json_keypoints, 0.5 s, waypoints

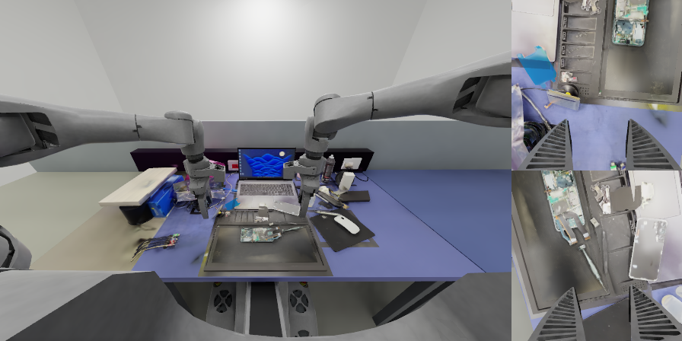R 210 -168 130, 1 0 -100, 99 -17 1, 73. L 218 236 117, 1 0 -100, -100 -9 -1, 80. Base. Camera -236 26 573, 86 0 -51, 0 -100 0
{"right": {"points": [209.3, -167.6, 249.7, 164.0, -159.6, 129.5, 256.0, -175.6, 130.0]}, "left": {"points": [216.9, 235.5, 236.6, 167.8, 231.2, 116.2, 267.9, 240.1, 117.0]}, "base": [0.0, 0.0, 0.000]}

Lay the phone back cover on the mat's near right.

{"right": {"points": [209.3, -167.6, 249.8, 164.0, -159.6, 129.5, 255.8, -175.6, 130.0]}, "left": {"points": [216.8, 235.6, 236.6, 167.1, 231.1, 116.2, 268.7, 240.3, 117.1]}, "base": [18.9, -1.3, 0.001]}
